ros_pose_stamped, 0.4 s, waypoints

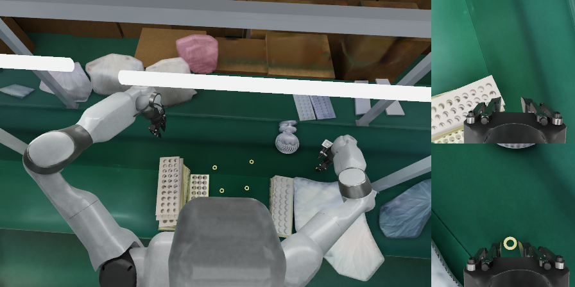R 489 -609 10, 0 0 -100, 76 -64 0, 33. L 542 226 309, 0 0 -100, 94 -35 0, 37. Camera 28 -21 1280, 43 0 -90, 1 -100 1
right_pose: {position: {x: 0.4893, y: -0.6091, z: 0.0099}, orientation: {x: 0.907, y: 0.422, z: -0.002, w: 0.000}}
right_gripper: {position: 0.0330}
left_pose: {position: {x: 0.5419, y: 0.2264, z: 0.3087}, orientation: {x: -0.820, y: -0.572, z: 0.000, w: 0.001}}
left_gripper: {position: 0.0371}

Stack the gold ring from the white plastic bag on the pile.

right_pose: {position: {x: 0.4900, y: -0.6091, z: 0.0099}, orientation: {x: 0.907, y: 0.422, z: 0.001, w: 0.002}}
right_gripper: {position: 0.0259}
left_pose: {position: {x: 0.5419, y: 0.2262, z: 0.3087}, orientation: {x: -0.821, y: -0.571, z: 0.001, w: 0.001}}
left_gripper: {position: 0.0372}
